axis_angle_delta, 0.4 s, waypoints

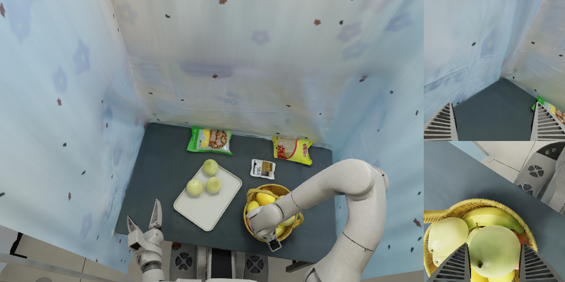R 294 -174 124, 20 -22 -96, -44 85 -28, 78. L 306 318 236, 88 31 -37, 44 -83 34, 119. Camera -4 53 1374, 48 1 -87, 4 -100 1

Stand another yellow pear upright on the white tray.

right position: 0.4 9.8 2.4; rotation: 0.46 0.35 0.82 19.0; gripper: 6.7
left position: 0.0 0.0 0.0; gripper: 11.9
